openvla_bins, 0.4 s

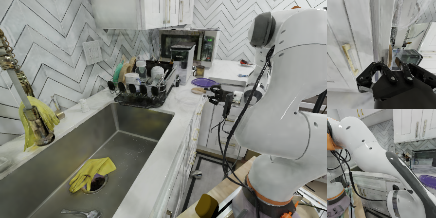R 274 -108 1006, -85 -24 46, -3 -86 -51, 46. Camera 425, 0 -86 -51

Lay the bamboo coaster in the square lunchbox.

128 128 128 127 128 128 17
